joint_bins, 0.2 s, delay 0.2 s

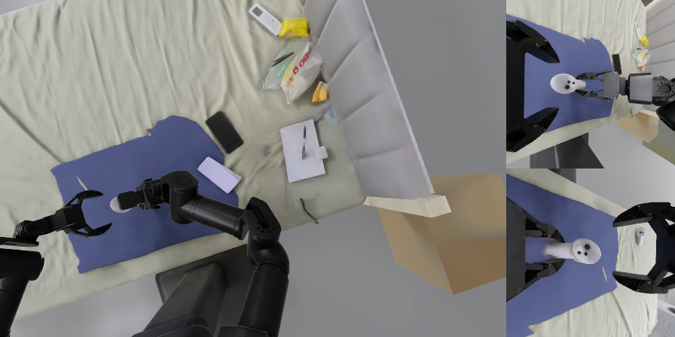R joints -41 -27 70 -85 -12 30 42, 409 40 108, 1 62 -78, 100 -1 1, 35. L joints -24 46 -40 -101 2 25 -63, 407 123 179, 0 -63 -78, -100 0 0, 94. Camera 331 -357 1195, 5 -1 -100, -32 -95 0

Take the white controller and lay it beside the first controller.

128 128 128 127 128 129 128 0 128 128 128 128 128 128 128 255
